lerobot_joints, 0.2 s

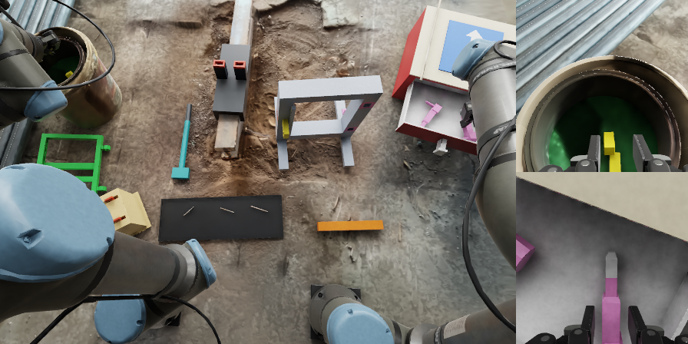R joints -111 -120 -85 -71 88 -25, 554 -617 98, -7 -2 -100, 8 -100 1, 32. L joints -52 -100 -107 -25 92 -2, 604 566 265, 49 41 -77, 64 -77 0, 31. Camera 159 -57 831, 27 6 -96, 8 -100 -4
{"right_j1.pos": -111.4, "right_j2.pos": -120.2, "right_j3.pos": -84.5, "right_j4.pos": -70.6, "right_j5.pos": 87.6, "right_j6.pos": -25.4, "right_grip.pos": 37, "left_j1.pos": -51.8, "left_j2.pos": -99.8, "left_j3.pos": -106.6, "left_j4.pos": -25.0, "left_j5.pos": 91.7, "left_j6.pos": -1.7, "left_grip.pos": 36}

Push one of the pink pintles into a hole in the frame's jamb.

{"right_j1.pos": -111.3, "right_j2.pos": -120.6, "right_j3.pos": -85.1, "right_j4.pos": -69.5, "right_j5.pos": 87.6, "right_j6.pos": -25.3, "right_grip.pos": 37, "left_j1.pos": -52.7, "left_j2.pos": -97.6, "left_j3.pos": -108.1, "left_j4.pos": -25.7, "left_j5.pos": 92.3, "left_j6.pos": -2.5, "left_grip.pos": 36}
